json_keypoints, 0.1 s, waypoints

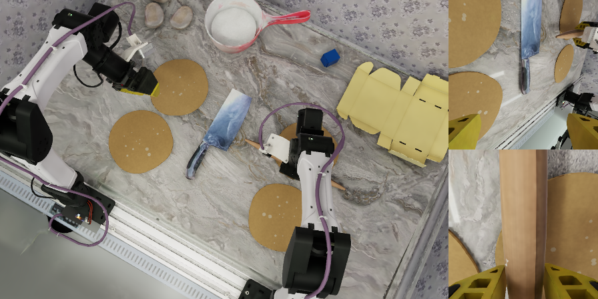R 353 -171 42, 5 1 -100, 100 2 5, 28. L 311 237 162, 2 -72 -70, 3 -70 72, 70. Camera 104 -94 1062, 18 10 -98, 48 -88 0
{"right": {"points": [347.8, -172.5, 161.5, 329.6, -171.7, 40.5, 377.1, -170.5, 42.7]}, "left": {"points": [308.6, 323.5, 245.6, 312.1, 206.0, 194.3, 309.4, 268.9, 129.6]}}

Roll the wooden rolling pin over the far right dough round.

{"right": {"points": [354.8, -177.0, 143.9, 334.9, -178.2, 23.8, 375.4, -177.0, 23.9]}, "left": {"points": [308.6, 322.8, 245.0, 312.2, 205.3, 193.9, 309.3, 268.2, 129.1]}}
